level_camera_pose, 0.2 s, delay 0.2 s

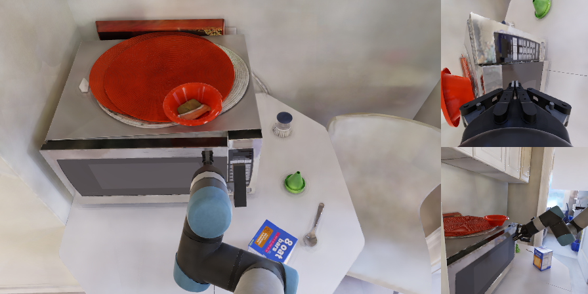R -35 670 464, -5 64 77, 4 77 -64, 1. Camera 912, 0 78 62, 100 1 0
R491667366495564577504577436001

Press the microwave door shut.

R491667367495564577504577436000
